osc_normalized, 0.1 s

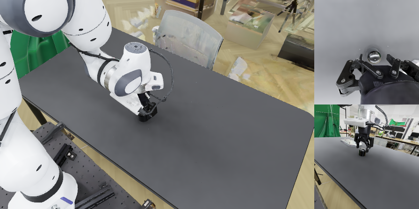R 438 12 40, 0 0 -100, -1 100 0, 88. Camera 27 -434 828, 48 42 -77, 66 -76 0

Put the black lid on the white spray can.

[0.000, 0.001, -0.017, 0.000, 0.000, 0.000, -1.00]
